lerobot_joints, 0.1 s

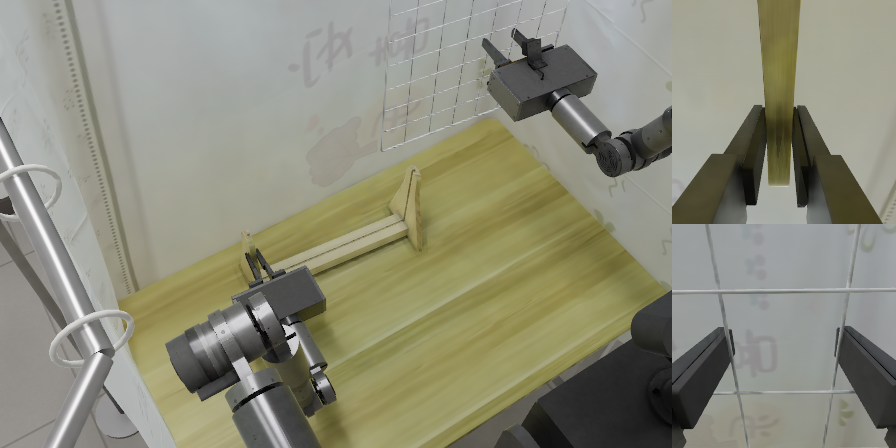R joints 45 97 94 113 14 -66 -2, 628 -273 488, 99 -10 -4, -10 -100 -2, 52. L joints -8 91 84 -100 2 89 7, 657 229 164, 100 -7 -4, 7 100 2, 12. Camera -58 478 1364, 48 -29 -83, -52 -85 0
{"right_j1.pos": 45.4, "right_j2.pos": 96.7, "right_j3.pos": 93.7, "right_j4.pos": 113.0, "right_j5.pos": 14.2, "right_j6.pos": -65.8, "right_j7.pos": -2.0, "right_grip.pos": 65, "left_j1.pos": -8.3, "left_j2.pos": 91.2, "left_j3.pos": 83.7, "left_j4.pos": -100.4, "left_j5.pos": 1.7, "left_j6.pos": 89.4, "left_j7.pos": 7.2, "left_grip.pos": 15}

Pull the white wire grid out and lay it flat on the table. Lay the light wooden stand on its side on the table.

{"right_j1.pos": 45.4, "right_j2.pos": 96.7, "right_j3.pos": 93.7, "right_j4.pos": 113.0, "right_j5.pos": 14.2, "right_j6.pos": -65.8, "right_j7.pos": -2.1, "right_grip.pos": 44, "left_j1.pos": -9.9, "left_j2.pos": 91.4, "left_j3.pos": 84.2, "left_j4.pos": -101.8, "left_j5.pos": 2.3, "left_j6.pos": 88.0, "left_j7.pos": 6.1, "left_grip.pos": 0}
